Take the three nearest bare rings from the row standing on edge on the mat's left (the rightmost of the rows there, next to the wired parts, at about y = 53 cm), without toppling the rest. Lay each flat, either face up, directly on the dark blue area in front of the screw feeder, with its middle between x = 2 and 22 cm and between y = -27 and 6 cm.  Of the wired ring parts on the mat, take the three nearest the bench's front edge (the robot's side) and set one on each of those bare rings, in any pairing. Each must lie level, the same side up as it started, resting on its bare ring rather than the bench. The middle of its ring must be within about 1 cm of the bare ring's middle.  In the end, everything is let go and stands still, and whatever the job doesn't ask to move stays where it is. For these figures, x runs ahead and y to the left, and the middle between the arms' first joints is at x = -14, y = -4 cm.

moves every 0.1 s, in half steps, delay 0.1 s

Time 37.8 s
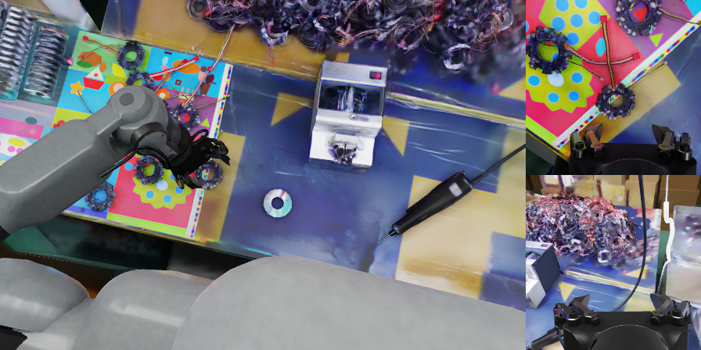C580 R631720267490557581599507508090e565703160 L478771296537592486576478561072e387691254

L432496526520512510500e455444501
L432496524522514510500
L435498522522514508500
L431498522520512508500
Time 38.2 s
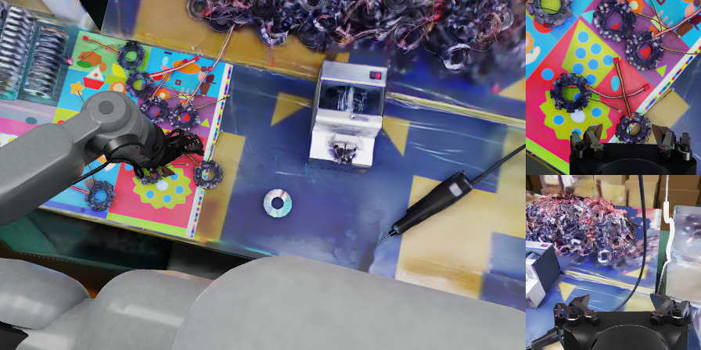C580 R631720267490557581599507508090e565703160 L464771302531595498583474549072e378680253

L432498524520512508500
L432498526522512510500
L433498524522512510500
L433498522520512508500
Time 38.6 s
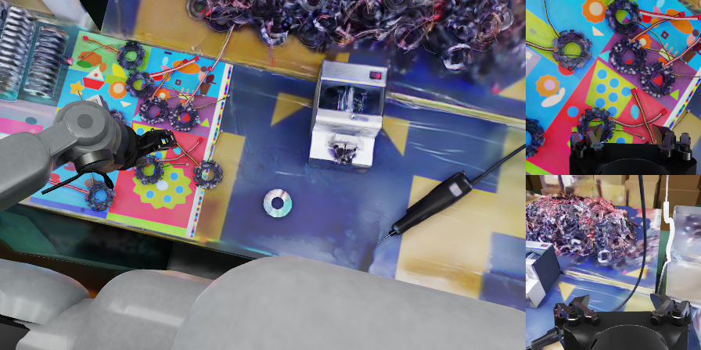C580 R631720267490557581599507508090e565703160 L450772307526596511589472537072e371668252

L430498525520512510500
L430498525520510510500
L432498524520510508500
L430500525522512510500
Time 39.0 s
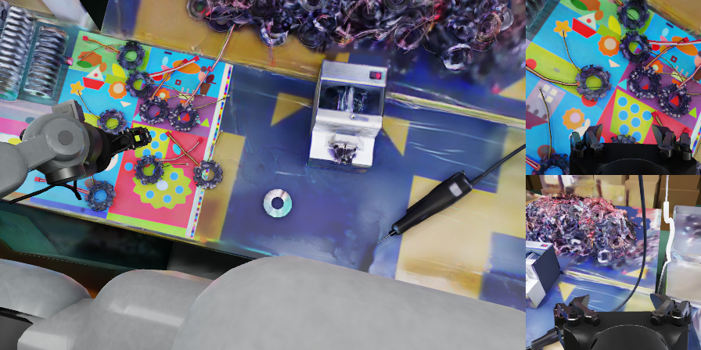C580 R631720267490557581599507508090e565703160 L436772313522595524593473525072e367655252

L426500526522512510500e491446504
L429502521519512510500
L426500526520510510500
L428500527522510510500
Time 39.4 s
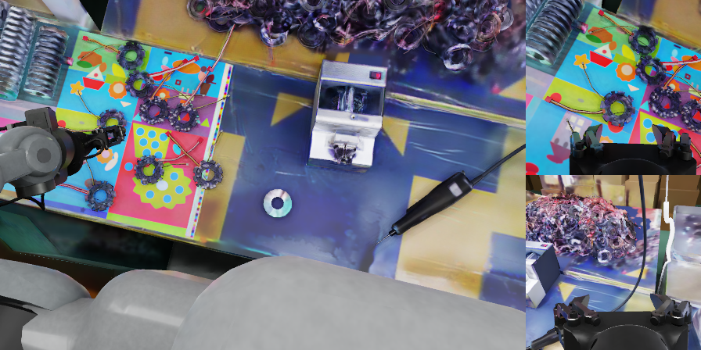C580 R631720267490557581599507508090e565703160 L422772318519591537596475512072e365644253

L425504522520512510500
L427502521520512510500
L423500524521510512500
L425502524520510510500
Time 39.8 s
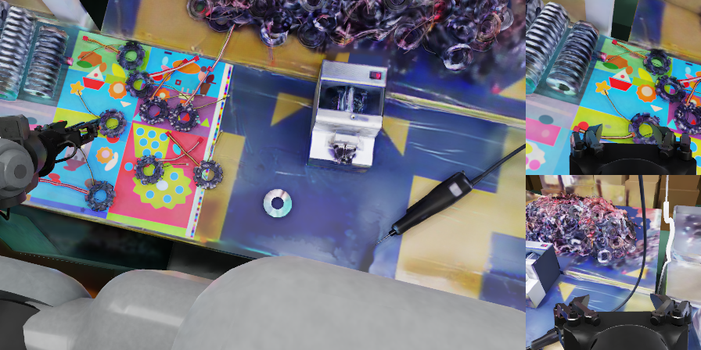C580 R631720267490557581599507508090e565703160 L408772324517585550598481500072e365636256

L426502526520512510500
L423502524520510510500
L431504522518508509500
L450504514512506508500
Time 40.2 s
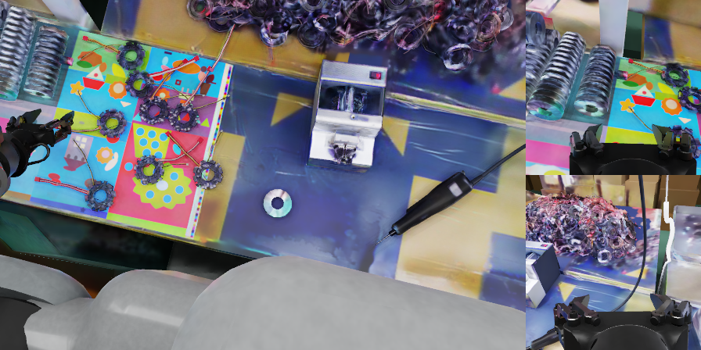C580 R631720267490557581599507508090e565703160 L394772330517577561599487489072e365635257

L460506514511504506500
L468504515511506504500
L468506511509504504500
L472502512509502504500
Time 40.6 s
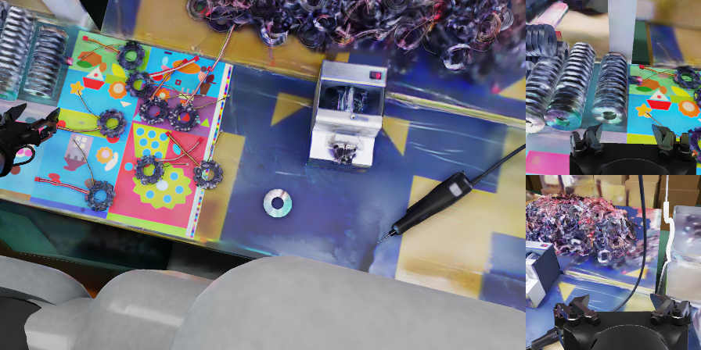C580 R631720267490557581599507508090e565703160 L386774333517573566598492484072e365638255

L479504508507502503500
L487502505
L487500505504502501500
L489500506
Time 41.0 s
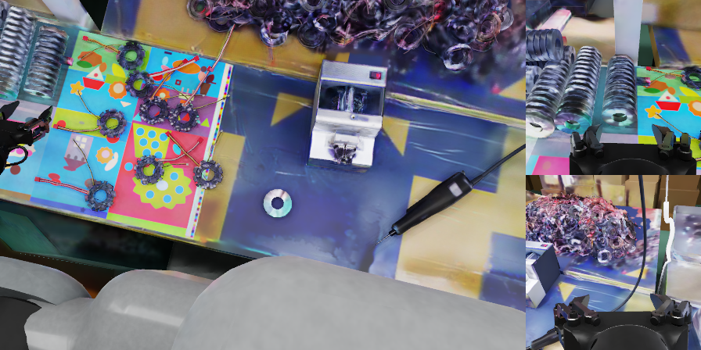C580 R631720267490557581599507508090e565703160 L383774334517571568598494482072e364640254

L487502505
L489502506504502501500
L491500508
L489500506504500501500
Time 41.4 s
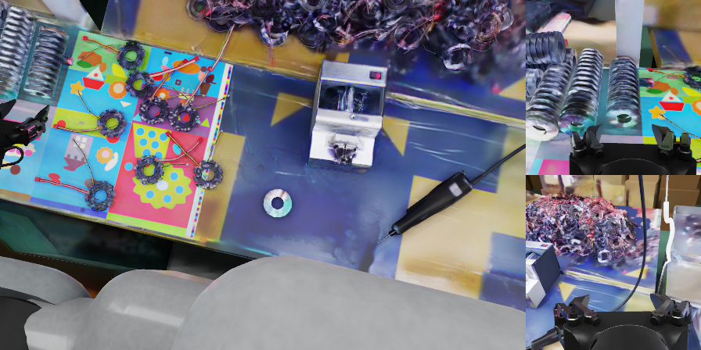C580 R631720267490557581599507508090e565703160 L381775335518570569598495480072e364641253

L493498507
L497500505
L501498504
L501498504
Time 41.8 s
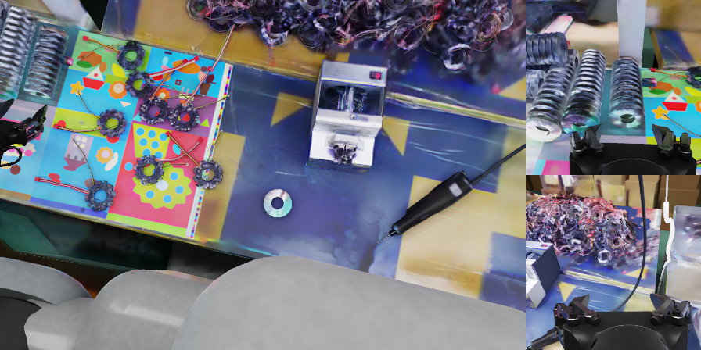C580 R631720267490557581599507508090e565703160 L380775335517569570598496480072e364643252

L501498504
L501498504
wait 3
L500506510
L502514520
L504520528
L505524532
L502520528
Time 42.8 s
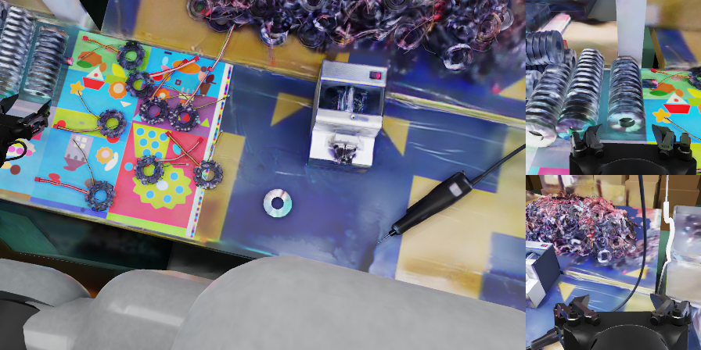C580 R631720267490557581599507508090e565703160 L381778339518569570598496480073e365648250

L501514522
L499508515
L499504506
L500502502500500500474
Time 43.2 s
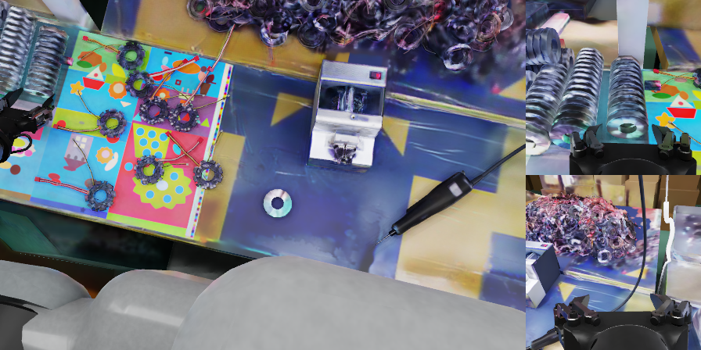C580 R631720267490557581599507508090e565703160 L381781343517568571598496480073e366654248

L500502500500500500474
L500502500500500500481
L500502498498500500487
L500502498498500500487
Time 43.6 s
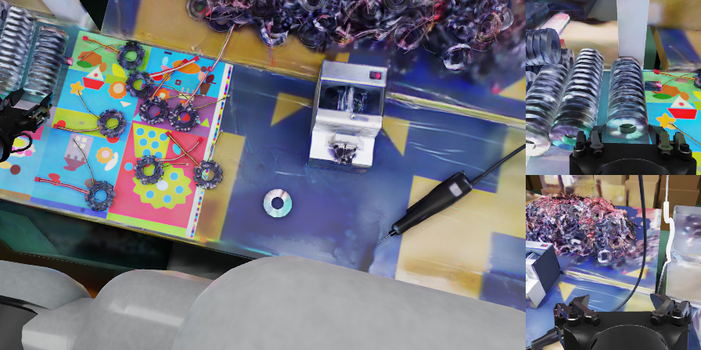C580 R631720267490557581599507508090e565703160 L381781344517568571598496480060e366654248

L500502498500500500487
L498488490
L497476484
L498462478
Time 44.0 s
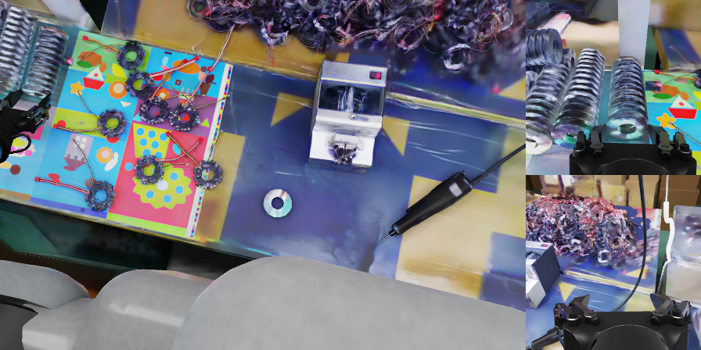C580 R631720267490557581599507508090e565703160 L381780343517568571598496480060e365652249

L501456473
L504472481
L508494490
L505502495
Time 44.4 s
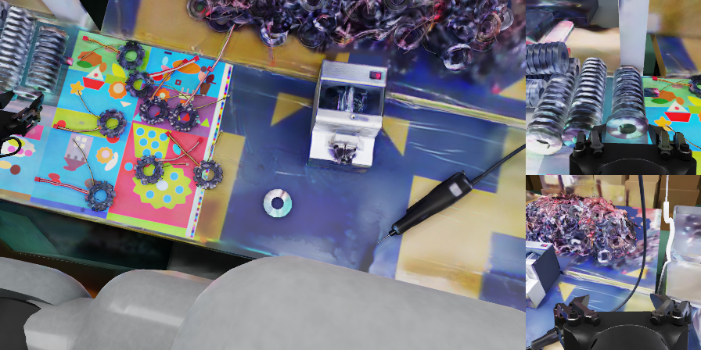C580 R631720267490557581599507508090e565703160 L380773339517568571598496480060e364642253

hold
hold
L509500494496500499490
L518498490493498497490
L536492478487494495490
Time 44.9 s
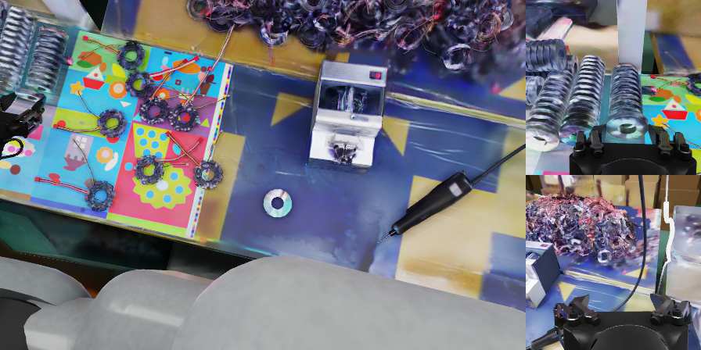C580 R631720267490557581599507508090e565703160 L381773339517569570598495481061e364640254

L552492467480490492490
L568490462476490491490
L572492461476490491490
L572494461478490490490
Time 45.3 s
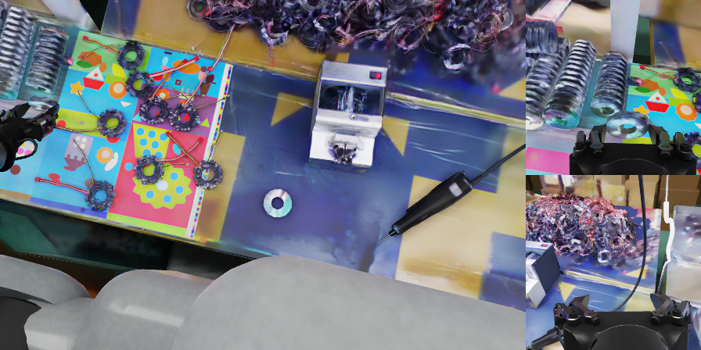C580 R631720267490557581599507508090e565703160 L391771331515578560599488490061e365634257

L572496463478488490490
L570500465478488490490
L573498467478490490490
L570498465478490490490
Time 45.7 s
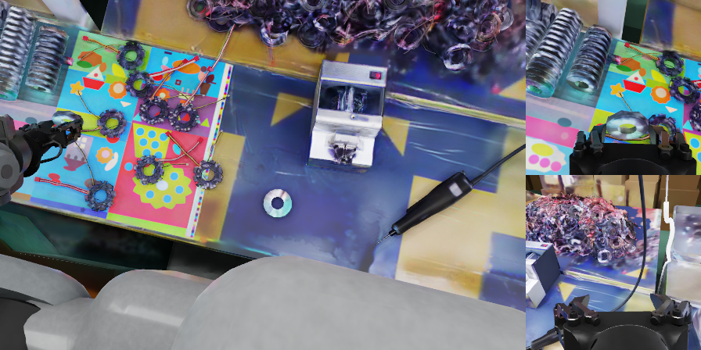C580 R631720267490557581599507508090e565703160 L404771323515587547598482502061e365632258

L571498467479488488490
L571500467479488488490
L569500467478488490490
L569498469478488490490
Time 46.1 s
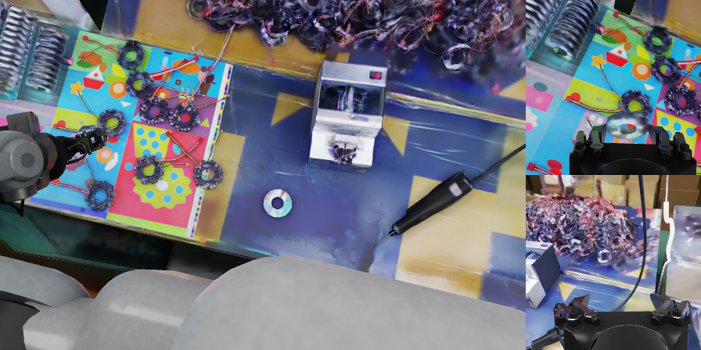C580 R631720267490557581599507508090e565703160 L417771314517593533596477514061e365637256

L569496469480488490490
L569498467480488490490
L569498467478488490490
L569498469478488490490
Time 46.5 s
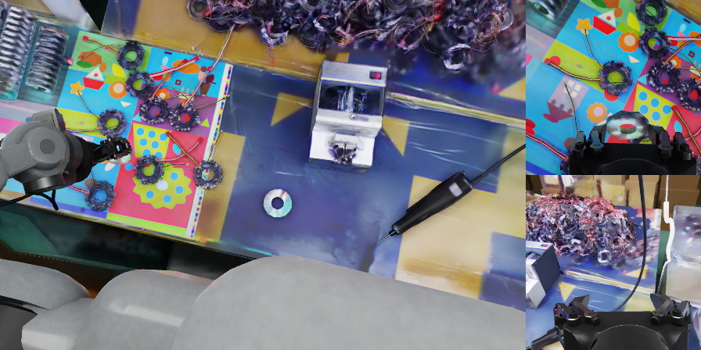C580 R631720267490557581599507508090e565703160 L430771306520596519593475528061e365648251

L568498472480488490490e516576476
L567500470479488488490e520574478
L567500468479488488490
L563500471478488490490
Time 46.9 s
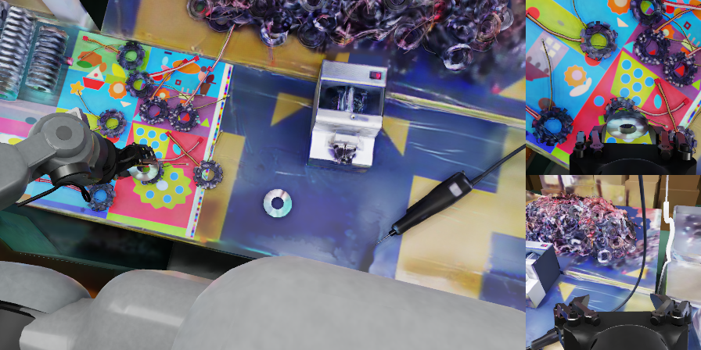C580 R631720267490557581599507508090e565703160 L444771298526596505588474540061e368663247

L563500469478488492490
L563502469478488492490
L564502466478488490490
L563504467478486490490
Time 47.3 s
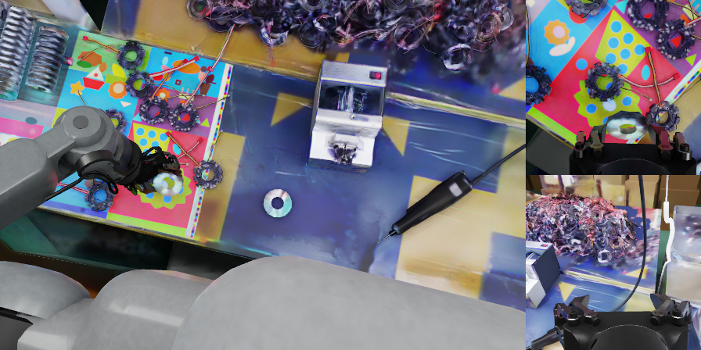C580 R631720267490557581599507508090e565703160 L458770291532594491583477552061e374675247

L561504467478486492490
L563504467478488492490
L563502467478488490490
L562504465478486490490
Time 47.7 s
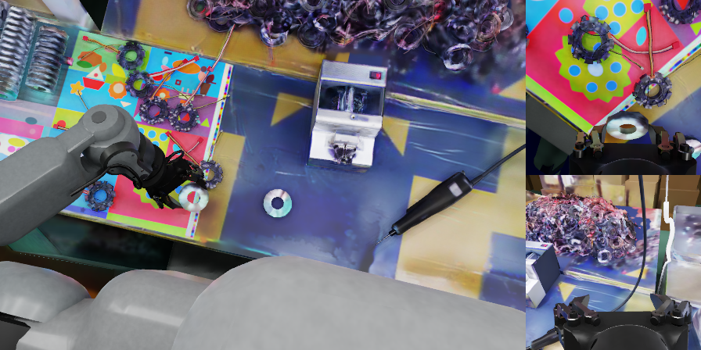C580 R631720267490557581599507508090e565703160 L471770284539589479576482562061e380685247

L560506465476486493490
L560512465476488491490
L559518469478488490490
L549524471478488494490
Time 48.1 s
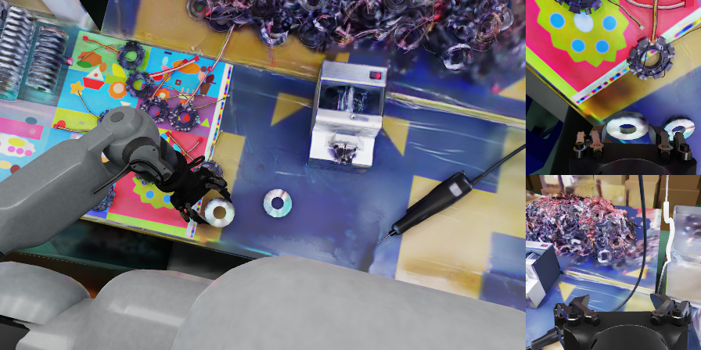C580 R631720267490557581599507508090e565703160 L484771277548582468569488572061e387693246

L542522475483490495490
L533520481485492495490
L518512490491494498490
L511516496496496499490
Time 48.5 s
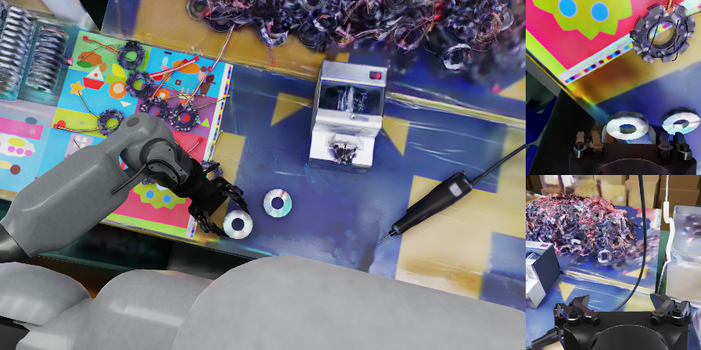C580 R631720267490557581599507508090e565703160 L492774272553576461564495577061e393699245

L511518496496496499490e520518486
L513518493493498497490e521520485
L509514494
L505512497498498498490
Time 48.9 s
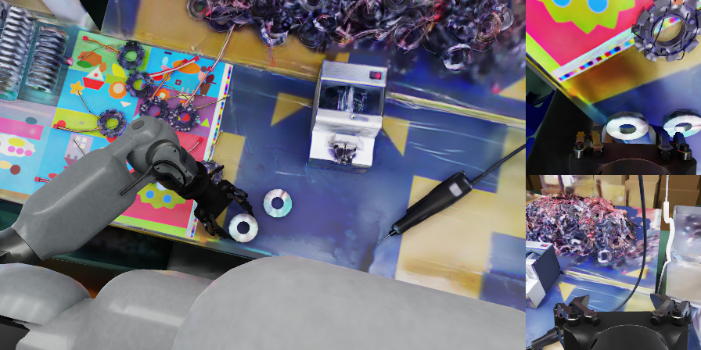C580 R631720267490557581599507508090e565703160 L494777271555573460562497578061e397702243

L506510499
L504510497498498500490
L502510498
L500512500
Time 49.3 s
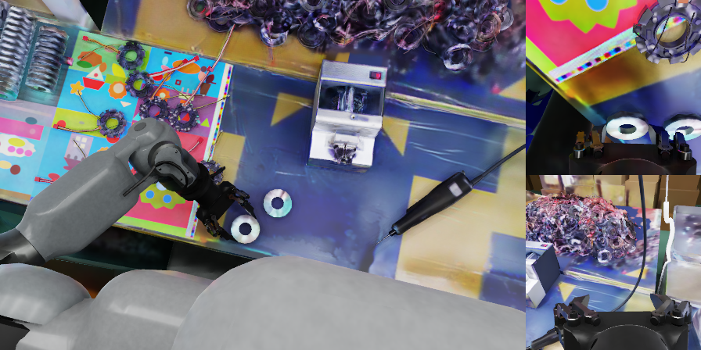C580 R631720267490557581599507508090e565703160 L495779270555573460561497579061e398703243

L500512500e512510489
L500506500500500500514e510508490
L502502500500500498513
L500502502500500500511
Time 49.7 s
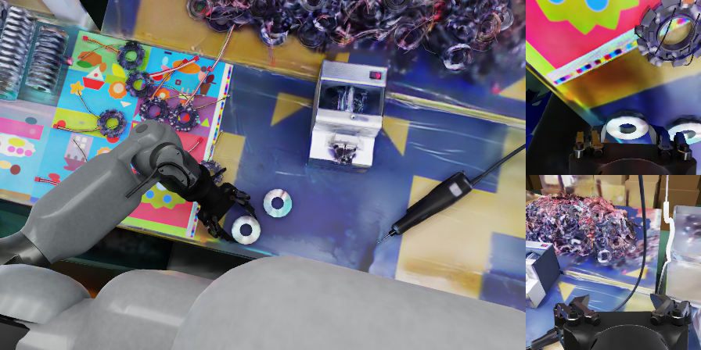C580 R631720267490557581599507508090e565703160 L495780270555573459561497579066e399704242

hold
hold
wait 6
L498490500
L496480503
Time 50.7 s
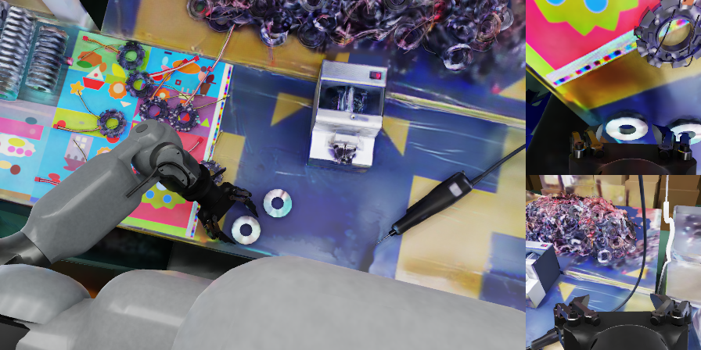C580 R631720267490557581599507508090e565703160 L495780270555573459561498579072e399704242

L486462509509504502500
L476450513513508503500
L466452521519510504500
L457462529524512507500
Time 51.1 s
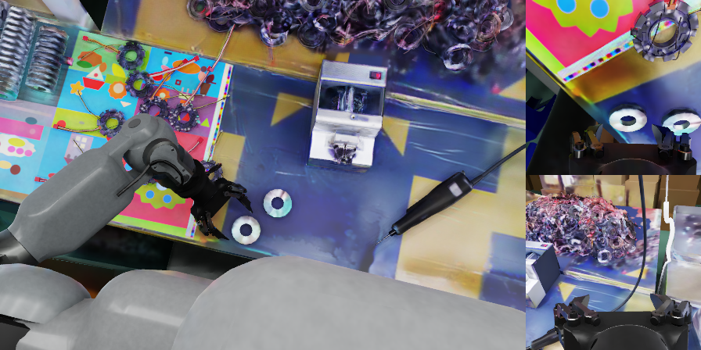C580 R631720267490557581599507508090e565703160 L491773272552577462564494577073e395701243

L447478531524514509500
L444488534524514507500
L440496535522512508500e456452513
L438496535522512508500e456450515
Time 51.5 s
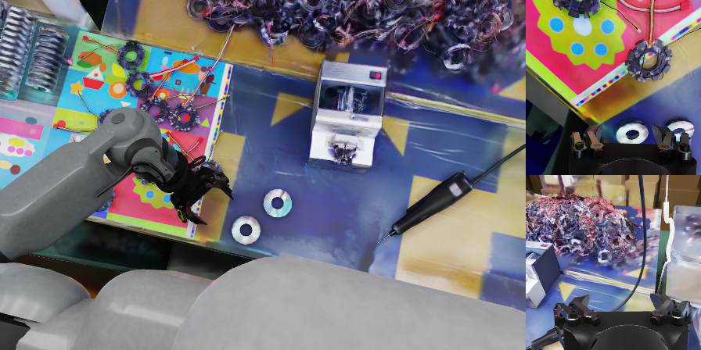C580 R631720267490557581599507508090e565703160 L480770279544585472571486569073e387694244

L438496537524514507500
L440498535524514507500
L440498535522514508500
L440496535522514508500
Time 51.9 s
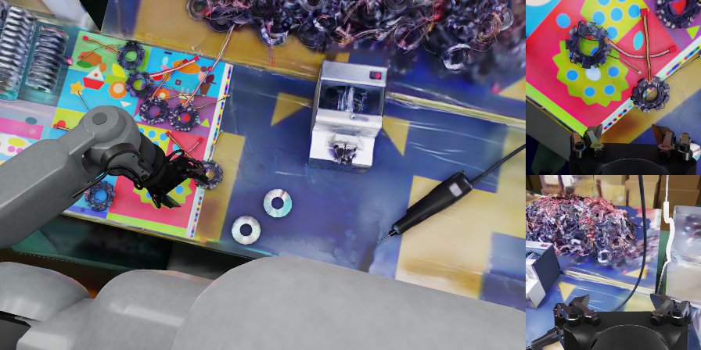C580 R631720267490557581599507508090e565703160 L467771287537591484578479559073e379684246

L438496535522512510500
L439498533522512510500
L441498533522514508500
L439496533522514508500
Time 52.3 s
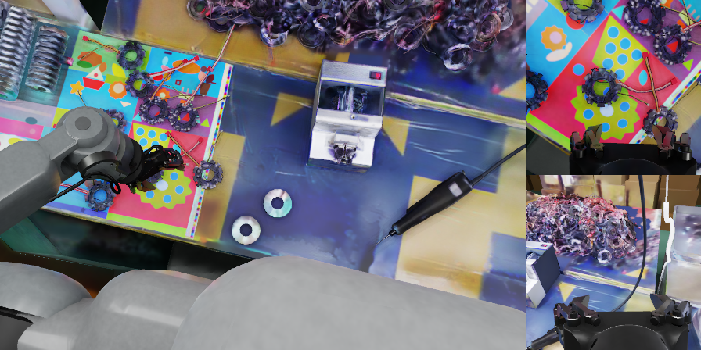C580 R631720267490557581599507508090e565703160 L454771295530595497584475548073e373674245

L437496533522514508500
L439498531522514508500
L437500531522514510500
L437500531520512510500
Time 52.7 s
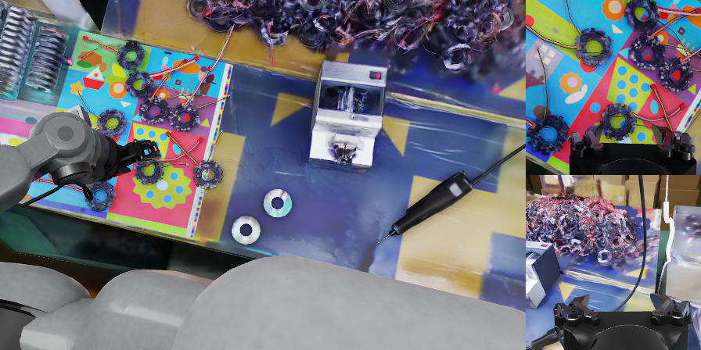C580 R631720267490557581599507508090e565703160 L441772303525596511590473535073e368662246

L439498533520512508500
L436500534522512510500
L433500532522512510500
L437502529520512510500
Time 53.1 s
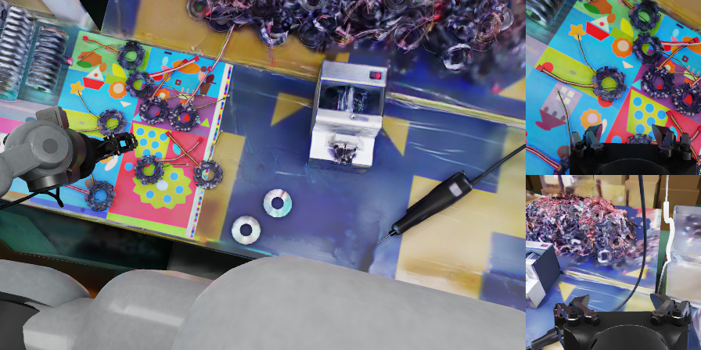C580 R631720267490557581599507508090e565703160 L429772311521595525594474522073e365650249

L434500534520514510500
L436502534520514508500
L431502533520512510500
L432504528520512510500
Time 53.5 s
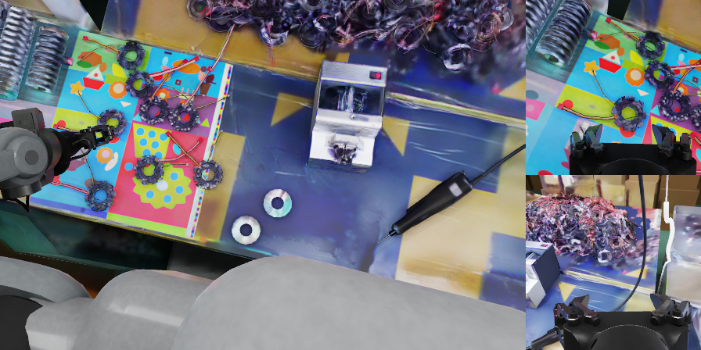C580 R631720267490557581599507508090e565703160 L416772319518590539597477509073e364640254

L433502530522512510500
L431504531522512510500
L433504530520512510500
L431504533520512510500
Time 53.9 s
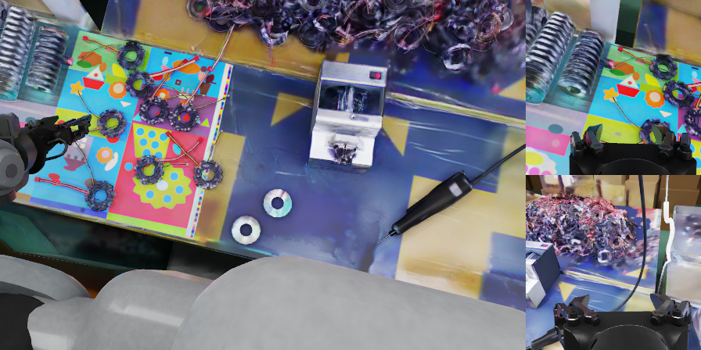C580 R631720267490557581599507508090e565703160 L403772327517583553598482496073e365635256

L433504532520512510500
L438506525518508509500
L454506516511506506500
L464508512509506506500
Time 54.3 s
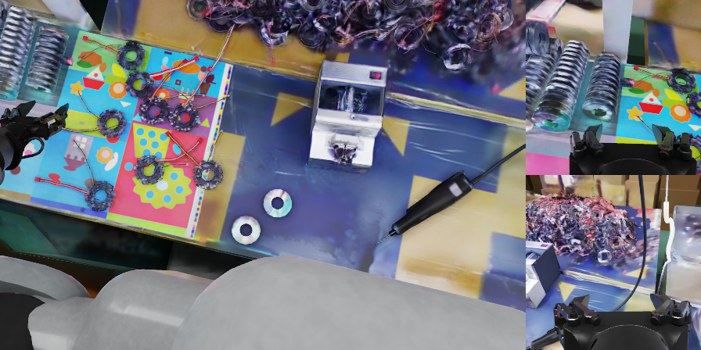C580 R631720267490557581599507508090e565703160 L391773334517576563599489487073e364638255

L468506511511504504500
L471506510509504502500
L475506509507504503500
L481502508507502503500
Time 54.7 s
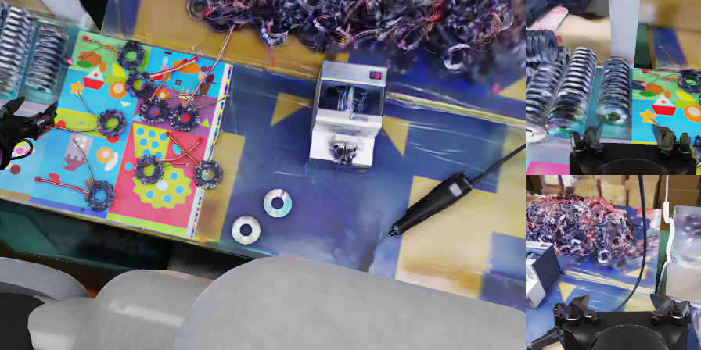C580 R631720267490557581599507508090e565703160 L385774337517572567598493482073e364641252

L487502505
L490502502502502502500e499512486
L491502504e499512484
L488504500502502502500
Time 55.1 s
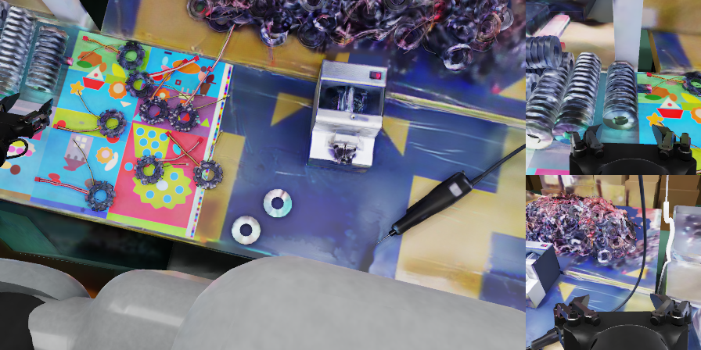C580 R631720267490557581599507508090e565703160 L383774338517570569598495481073e364644250

L490504502
L490504502502502502500
L493502504
L496502501
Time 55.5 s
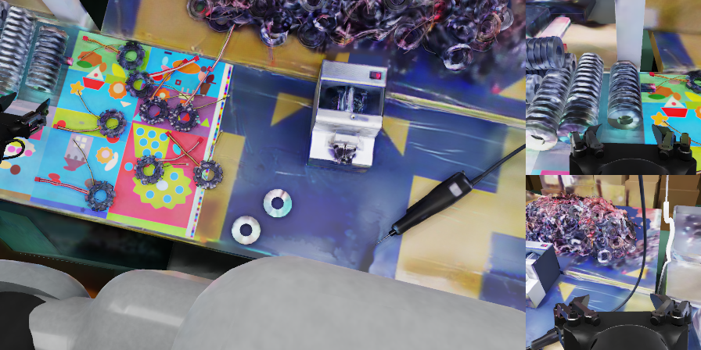C580 R631720267490557581599507508090e565703160 L381775339518569570598496479073e364646248

hold
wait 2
L502508508
L503516516
L503520526
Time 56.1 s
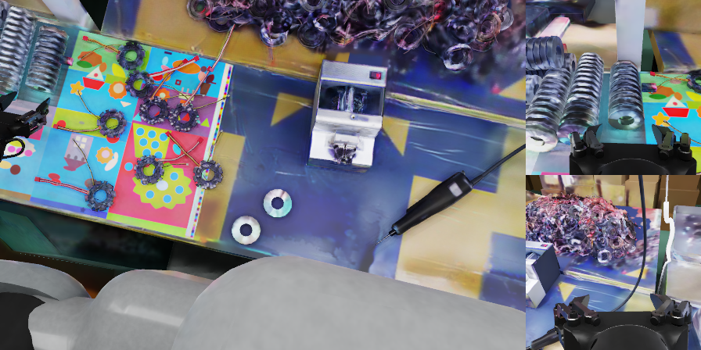C580 R631720267490557581599507508090e565703160 L381776340518569570598496479073e364648246

L505524532
L502520528
L500514520
L499508513
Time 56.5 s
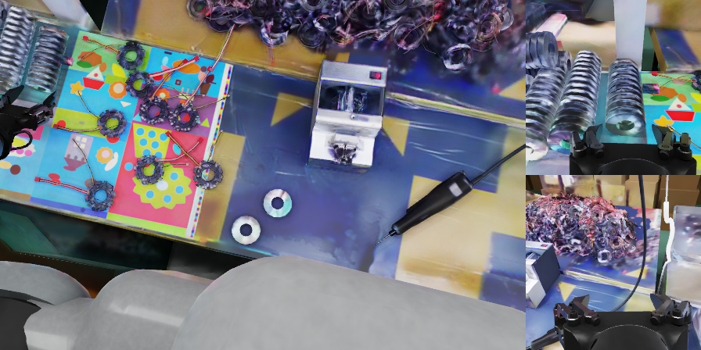C580 R631720267490557581599507508090e565703160 L382780345518569570598496479073e366657243

L499506506
L498504502500498500474
L498502500500498500474
L500500498500500500481
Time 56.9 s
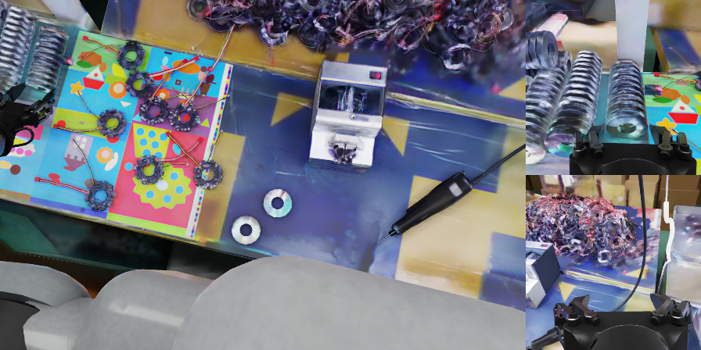C580 R631720267490557581599507508090e565703160 L382781346517569571598496480063e367660243

L500500498500500500487
L500500498500500500487
L500500498500500500487
L498488492
L497476486
L498460480
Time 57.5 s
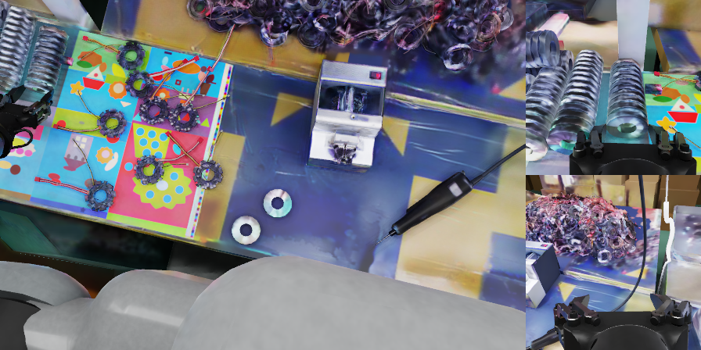C580 R631720267490557581599507508090e565703160 L381780345517569571598496480061e366657244

L499454476
L503474483
L506494491
L504500497
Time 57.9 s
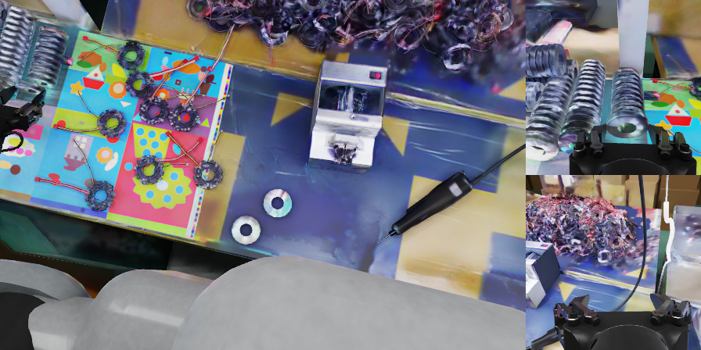C580 R631720267490557581599507508090e565703160 L381773342517569571598496480061e364646248

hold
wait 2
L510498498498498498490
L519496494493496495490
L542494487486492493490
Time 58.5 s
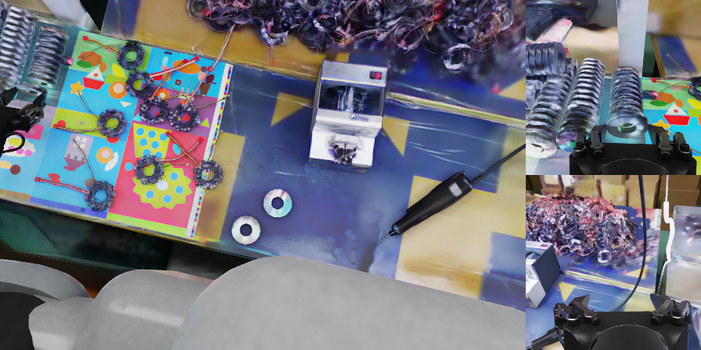C580 R631720267490557581599507508090e565703160 L382773341517569570598495481061e364645249

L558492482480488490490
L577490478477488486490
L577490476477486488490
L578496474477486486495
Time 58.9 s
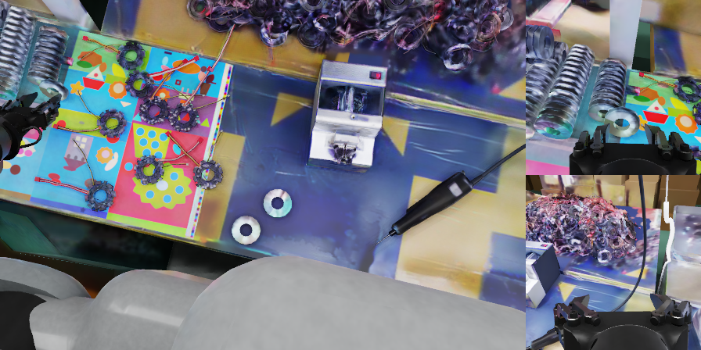C580 R631720267490557581599507508090e565703160 L393771337515578561599486493050e364639253

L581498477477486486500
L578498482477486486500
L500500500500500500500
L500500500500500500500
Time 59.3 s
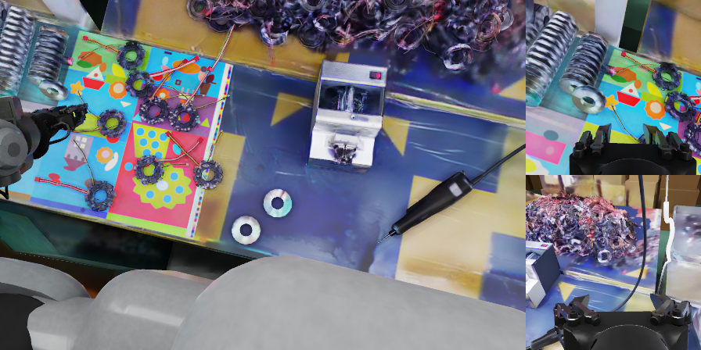C580 R631720267490557581599507508090e565703160 L406771333517585550598478504047e364642252

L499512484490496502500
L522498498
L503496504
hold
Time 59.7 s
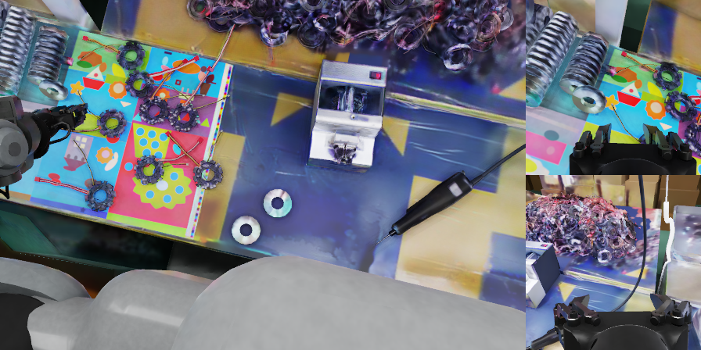C580 R631720267490557581599507508090e565703160 L406771331516586549598479505047e364642252

hold
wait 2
L491500504500504502526
L481500508499508504526
L458502515496516511518
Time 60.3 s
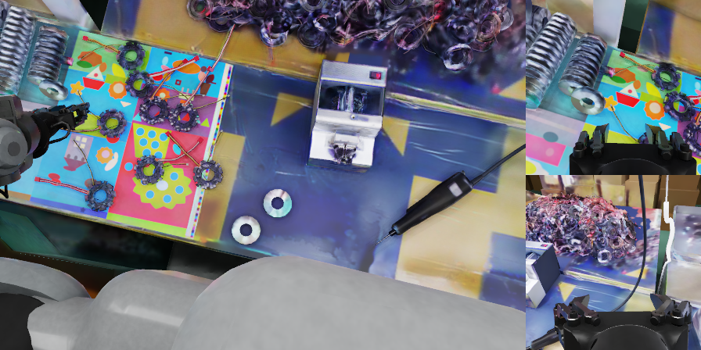C580 R631720267490557581599507508090e565703160 L405771332516586548598480503061e364641252

L449500521497522513500
L453498522499516513500
L462500516498512511500
L470502512497512507500
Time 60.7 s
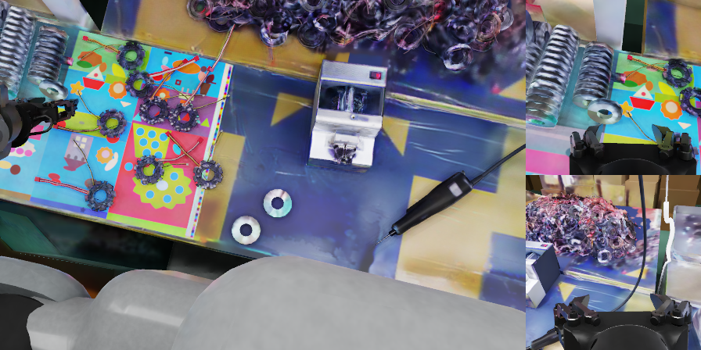C580 R631720267490557581599507508090e565703160 L397771336515588544599488491072e364639254

L470500512499510506500
L474500512499506506500
L481500508497506507500
L485500507499504504500
